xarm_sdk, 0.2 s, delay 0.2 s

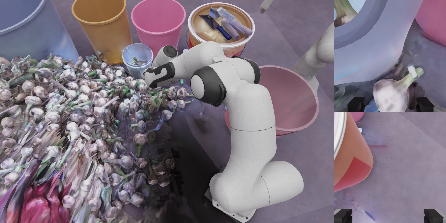R 337 -376 357, 11 -2 -99, 4 -100 3, 78. L 676 96 34, 41 1 -91, -28 -95 -13, 56. Camera 189 563 900, 28 -33 -90, -77 -63 -1
right.set_servo_cartesian([337.3, -375.6, 357.4, 178.4, -6.3, 2.5])
right.set_gripper_position(850)
left.set_servo_cartesian([676.0, 96.4, 34.0, -171.6, -23.1, -19.7])
left.set_gripper_position(611)

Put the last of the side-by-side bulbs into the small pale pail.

left.set_servo_cartesian([681.0, 95.2, 28.2, -172.2, -24.0, -20.6])
left.set_gripper_position(631)
